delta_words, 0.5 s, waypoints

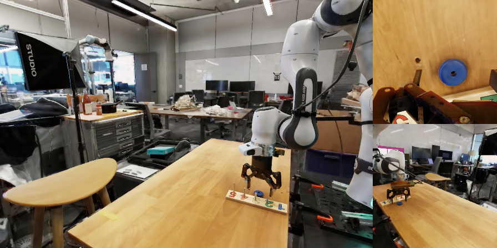R 297 428 695, 0 100 0, 76 0 -66, 84. Camera 443, 0 20 98, 100 0 0

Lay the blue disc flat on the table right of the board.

R left 3 down 1 away 1 tipleft 1
